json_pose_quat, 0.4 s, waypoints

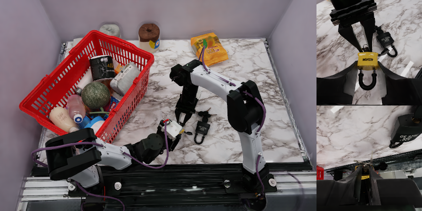R 236 -49 76, -34 8 -94, -39 -92 7, 17. L 195 -19 86, 70 -68 -23, -71 -70 -7, 44. Camera -162 56 938, 49 -1 -87, -2 -100 0
{"right": {"position": [0.236, -0.049, 0.076], "rotation": [0.003, -0.963, 0.202, 0.175], "gripper": 0.017}, "left": {"position": [0.195, -0.019, 0.086], "rotation": [0.211, 0.717, -0.321, 0.582], "gripper": 0.044}}

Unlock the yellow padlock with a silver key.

{"right": {"position": [0.218, -0.031, 0.038], "rotation": [0.059, -0.965, 0.190, 0.171], "gripper": 0.000}, "left": {"position": [0.185, -0.003, 0.050], "rotation": [0.219, 0.736, -0.281, 0.575], "gripper": 0.000}}
